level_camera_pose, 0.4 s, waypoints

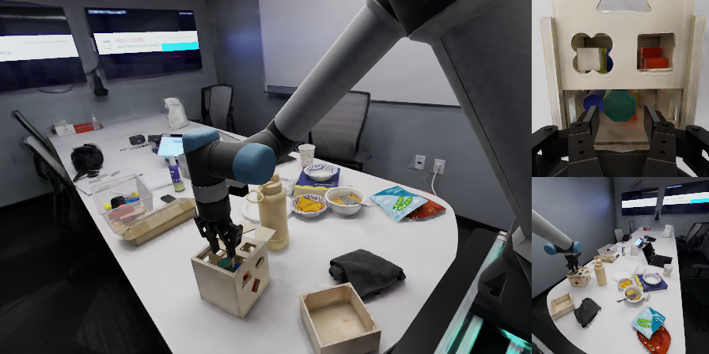R -147 432 526, 0 100 0, 85 0 -53, 42. Camera 589, -4 42 91, 100 9 0
R463608382500600500585500447042

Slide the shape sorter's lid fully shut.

R463601382500600500585500447042
